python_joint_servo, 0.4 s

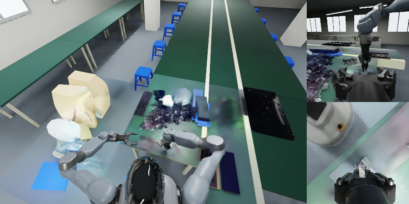R joints 19 51 -78 98 1 -28 -62, 412 -134 18, 0 0 -100, 85 53 0, 16. L joints -2 -30 65 -75 -71 -29 66, 443 131 172, 1 -98 -18, -100 -1 0, 88. Camera -45 -37 1284, 64 2 -77, 1 -100 -2
right.servo_j([0.336, 0.888, -1.354, 1.717, 0.011, -0.487, -1.080])
right.gripper.move(0.016)
left.servo_j([-0.029, -0.517, 1.130, -1.311, -1.248, -0.504, 1.147])
left.gripper.move(0.088)

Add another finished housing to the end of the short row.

right.servo_j([0.326, 0.695, -1.265, 1.761, 0.065, -0.042, -0.929])
right.gripper.move(0.009)
left.servo_j([0.055, -0.617, 1.039, -1.395, -1.121, -0.424, 0.975])
left.gripper.move(0.068)
